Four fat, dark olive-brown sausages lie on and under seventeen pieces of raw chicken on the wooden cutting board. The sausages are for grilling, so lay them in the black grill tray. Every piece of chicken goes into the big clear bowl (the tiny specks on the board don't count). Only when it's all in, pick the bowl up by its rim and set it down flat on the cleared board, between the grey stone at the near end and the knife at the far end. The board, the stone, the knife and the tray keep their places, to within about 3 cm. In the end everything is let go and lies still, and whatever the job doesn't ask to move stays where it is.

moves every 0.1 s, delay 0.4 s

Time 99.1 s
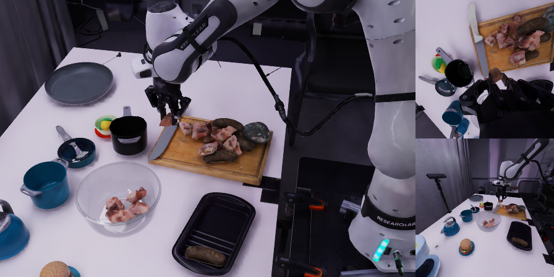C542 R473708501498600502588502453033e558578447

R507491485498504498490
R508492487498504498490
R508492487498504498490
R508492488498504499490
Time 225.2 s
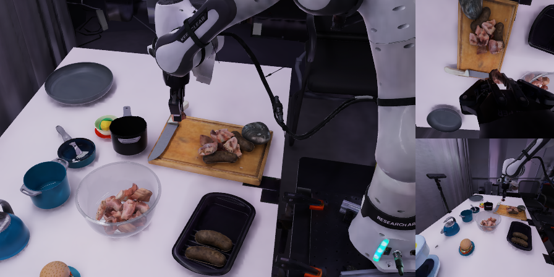C542 R480705502501600500490500400032e558575440

R481502477
R478502474
R473503469
R471503468
R469504466
R475503473
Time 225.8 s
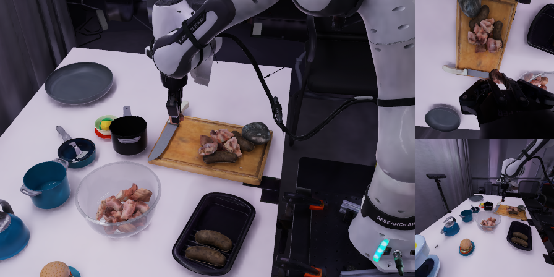C542 R477705498501600500492500400032e556575439

R475503472
R474503471
R471503467
R476503472
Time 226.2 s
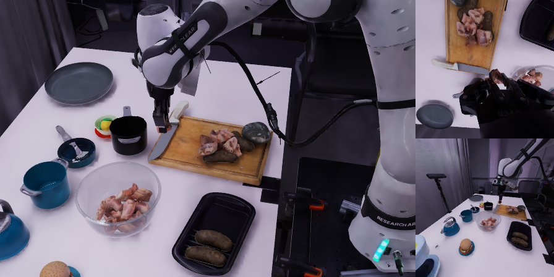C542 R468706488500600500492500400032e553576436

R475503471
R474504470
R471504467
R477503472
